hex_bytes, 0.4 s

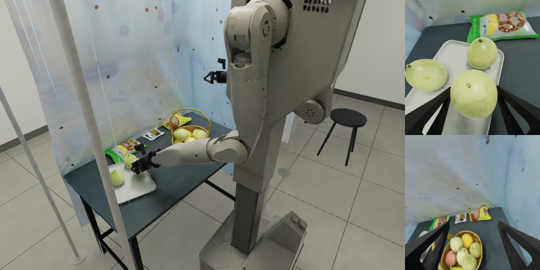R 48 596 1455, -74 34 57, 66 31 68, 89. L -343 933 1069, -66 63 41, 62 14 77, 77. Base. Camera 1003, 0 56 83, 100 0 0

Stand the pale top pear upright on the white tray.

80080080080080080002577B79186885581C7D038C800800800
